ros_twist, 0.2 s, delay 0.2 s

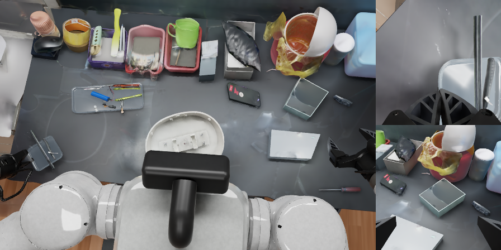R 253 -426 229, 76 28 -59, 35 -93 2, 89. L 139 524 36, 35 -21 -91, 57 -72 39, 4. Camera -2 -8 1165, 26 2 -96, 9 -100 0

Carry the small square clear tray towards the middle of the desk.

right_twist: {linear: {x: 0.000, y: 0.000, z: 0.000}, angular: {x: 0.00, y: 0.00, z: 0.00}}
right_gripper: {position: 0.089}
left_twist: {linear: {x: 0.029, y: -0.026, z: 0.004}, angular: {x: 0.00, y: -0.01, z: -0.05}}
left_gripper: {position: 0.000}
